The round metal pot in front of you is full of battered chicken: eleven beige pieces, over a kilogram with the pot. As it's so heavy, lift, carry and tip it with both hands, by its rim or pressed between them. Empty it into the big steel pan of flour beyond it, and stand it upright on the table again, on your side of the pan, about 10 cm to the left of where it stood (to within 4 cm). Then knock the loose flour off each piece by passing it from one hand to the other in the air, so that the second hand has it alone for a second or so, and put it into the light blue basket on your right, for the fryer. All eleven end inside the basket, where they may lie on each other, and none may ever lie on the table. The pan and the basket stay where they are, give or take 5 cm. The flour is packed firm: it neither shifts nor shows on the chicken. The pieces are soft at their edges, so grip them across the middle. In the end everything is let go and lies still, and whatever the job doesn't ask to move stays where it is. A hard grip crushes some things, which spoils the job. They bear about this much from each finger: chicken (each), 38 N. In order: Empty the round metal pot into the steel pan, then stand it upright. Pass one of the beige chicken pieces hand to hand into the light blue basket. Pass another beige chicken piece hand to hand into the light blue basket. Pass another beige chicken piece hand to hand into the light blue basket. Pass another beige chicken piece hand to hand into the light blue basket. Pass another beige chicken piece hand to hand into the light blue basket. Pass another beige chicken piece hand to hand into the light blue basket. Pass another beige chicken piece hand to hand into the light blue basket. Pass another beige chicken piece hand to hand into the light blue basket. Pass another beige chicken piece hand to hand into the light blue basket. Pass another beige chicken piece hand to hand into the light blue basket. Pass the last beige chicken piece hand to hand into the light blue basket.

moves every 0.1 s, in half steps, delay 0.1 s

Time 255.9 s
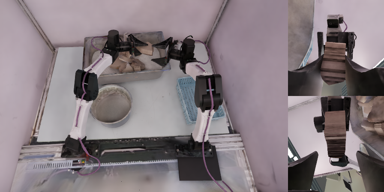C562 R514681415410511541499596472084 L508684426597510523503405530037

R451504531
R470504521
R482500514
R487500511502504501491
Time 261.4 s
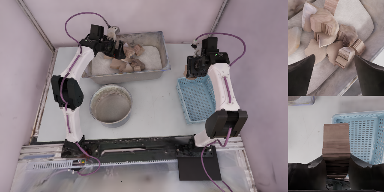C562 R566685378486586549599509512036 L468694423555563555580480443084

R570504447508494454490 L488542558544506534500
R556502464506496465490 L493522547536504526500
R549498473507496470490 L496508536527502514500
R544502480504498474490 L498502526519502508500
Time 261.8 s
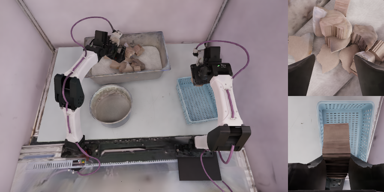C562 R574685369501585553598489516036 L466700429546561564579503439084

R541506478503498475490 L501504516511502505500
R537502480504498478490 L502508511506502505500
R532500486504500481490 L503510507505502504500
R530500489503500485490 L504510505
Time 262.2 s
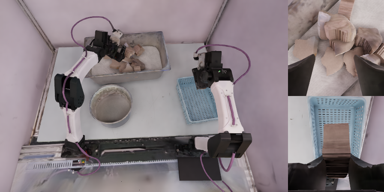C562 R577685365507584554597481517036 L465700431546559566579507439084

R527502490503500485490 L503512502
R525504489502500487490 L503508502
R527502487502500487490 L502506501
R523500492501500488490 L500508500
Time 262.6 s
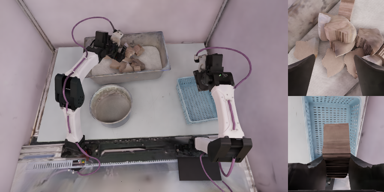C562 R579686363511582556595476518036 L466700431546558567579509439084

R520500497501502491490 L500508500
R514502501500502493490 L500508500
R512504501 L501508498
R512504501 L500508500
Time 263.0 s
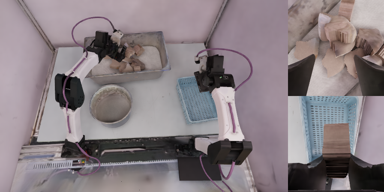C562 R581685362513581557595473518036 L466700431546558567579509439084

R509504501 L500508500
R509504501 L501508498
R507502500 L501508498
R504500501 L500506500
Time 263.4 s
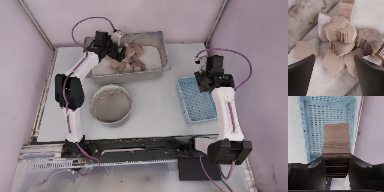C562 R582686363514581557594471517036 L466700431546558567579509439084

L500508500
L500506500
L500506500
L500506500
L500504500
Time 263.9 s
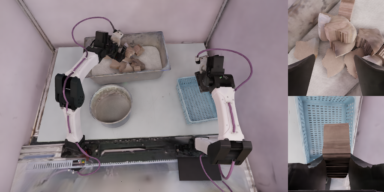C562 R582686363515581557594471517036 L466701431546558567579509439084

hold
hold
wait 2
R505514511499500494490 L507472500500488500500
R512526521501500488490 L516448502500478500500
